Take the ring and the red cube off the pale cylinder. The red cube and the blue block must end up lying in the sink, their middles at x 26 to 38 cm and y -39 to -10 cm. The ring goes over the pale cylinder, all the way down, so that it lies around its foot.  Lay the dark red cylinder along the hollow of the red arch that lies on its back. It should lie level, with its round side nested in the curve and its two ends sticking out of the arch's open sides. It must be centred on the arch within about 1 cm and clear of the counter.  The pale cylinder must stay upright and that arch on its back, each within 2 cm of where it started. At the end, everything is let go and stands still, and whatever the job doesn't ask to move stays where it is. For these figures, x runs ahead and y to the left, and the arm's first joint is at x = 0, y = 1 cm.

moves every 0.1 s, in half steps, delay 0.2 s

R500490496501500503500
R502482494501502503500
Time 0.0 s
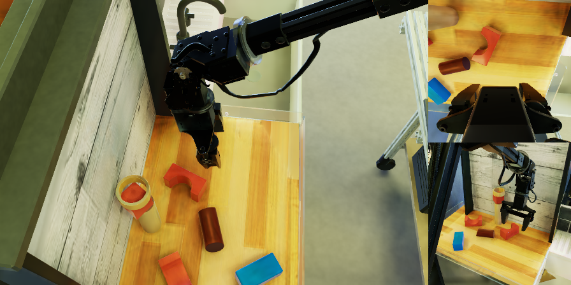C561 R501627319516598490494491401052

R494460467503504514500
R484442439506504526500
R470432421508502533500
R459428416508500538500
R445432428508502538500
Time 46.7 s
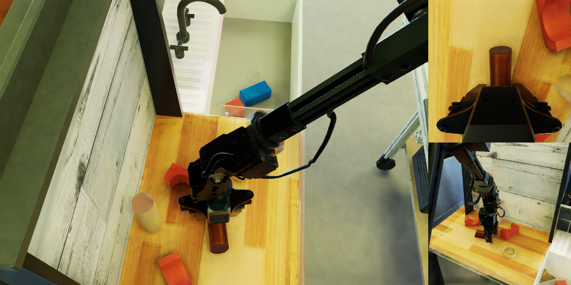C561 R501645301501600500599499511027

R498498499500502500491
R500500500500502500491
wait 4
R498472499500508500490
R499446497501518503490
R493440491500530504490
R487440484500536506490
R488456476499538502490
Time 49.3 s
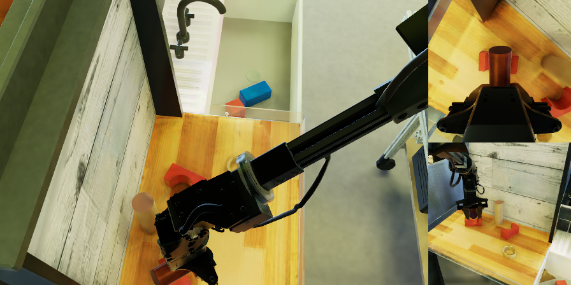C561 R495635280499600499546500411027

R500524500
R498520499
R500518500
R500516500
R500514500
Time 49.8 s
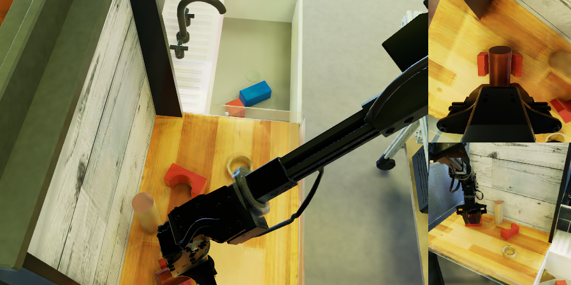C561 R495640280501600500545499411027

R498512499
R498510499
R498506499
hold
hold
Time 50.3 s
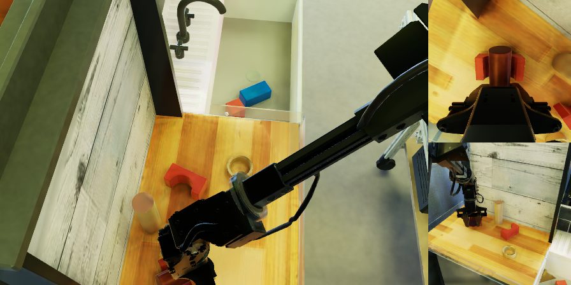C561 R495642280501600500545499411027

hold
R500502500500502500514
R498500499499500502511
R500500500500500500507
hold
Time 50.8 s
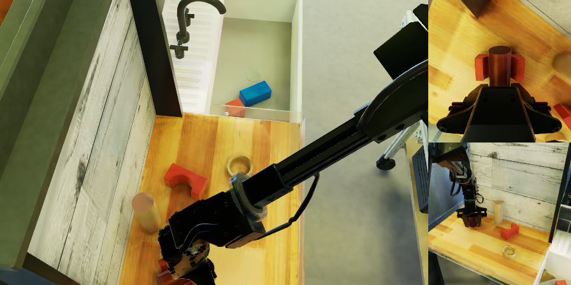C561 R495642280500600500545500411037

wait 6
R496466505499502502500
R490432513498504504500
R498438525506492500500
R505454535515480500500
R512478539521472496500
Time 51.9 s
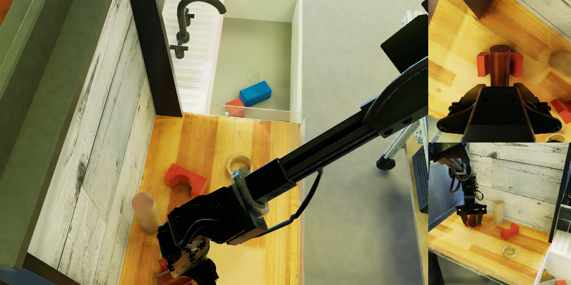C561 R495636281500600501546501411037

R516490545522470494500
R516492545520470493500
R518492546522470494500
R515494547522470494500
R515496547522470494500
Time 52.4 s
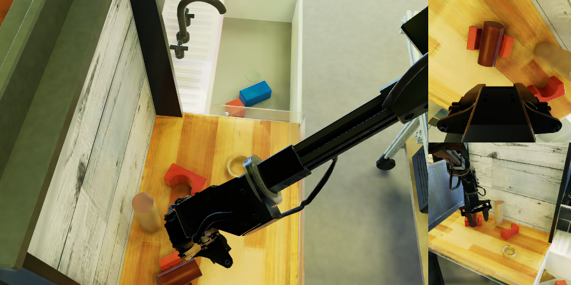C561 R499634291502597522570514430037

R516496539521468496515
R516496530519466495515
R514494529519466495509
R512494533521468496500
R511496532521468496500
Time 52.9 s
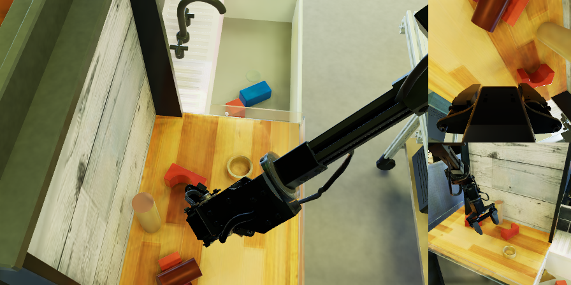C561 R504634302500591542587521454051

R509498532519468495500
R509498530521468496500
R510498528521468496500
R509498525519468495500
R508498523520468493500
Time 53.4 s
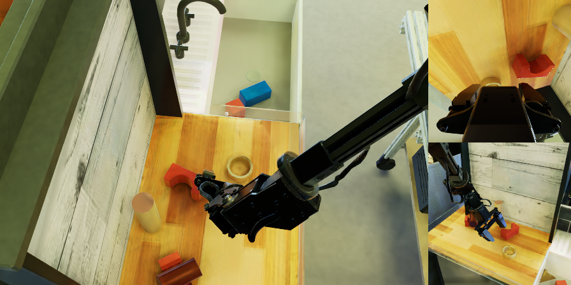C561 R506635310491582557596522483051

R509500521520468493500
R508500518520468493500
R508504516520468493500
R510508517520470493500
R509506515518474494500
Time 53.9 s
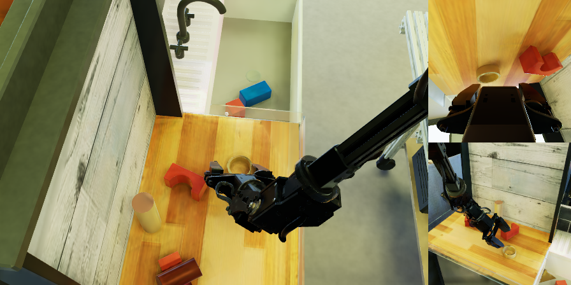C561 R508636315480572567598517510051

R506506511515476495500
R504504510515476495500
R506506511515476495500
R506508511516478493500
R506510511516478493500
